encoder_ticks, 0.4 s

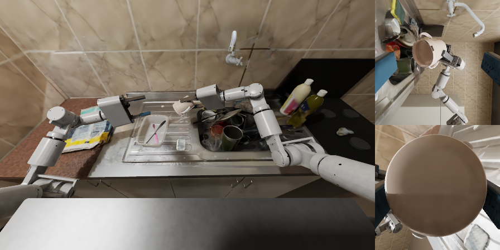R joints -44 91 80 -66 64 78 7, 576 6 194, 24 88 -42, 31 -48 -82, 72. L joints -114 -71 101 -90 -102 61 -22, 549 214 204, 34 -94 1, 0 1 100, 94. Torso joints 237. Base. Head 0 49. Camera 61 1 614, 66 0 -75, 0 -100 0
1552,3083,2958,1295,2775,2934,2122,72,754,1240,3196,1028,887,2743,1792,94,237,0,0,2048,2048,2601

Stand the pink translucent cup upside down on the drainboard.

1693,3107,2858,1394,2701,2997,1980,66,753,1240,3195,1028,886,2743,1793,94,237,0,0,2048,2048,2600
